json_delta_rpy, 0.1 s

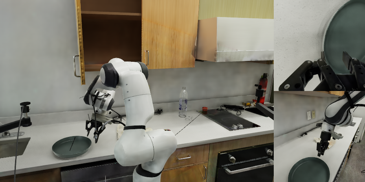R 587 247 274, -3 40 -91, -6 91 40, 43. Camera -676 157 890, 96 -17 -24, -17 -98 0

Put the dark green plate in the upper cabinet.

{}
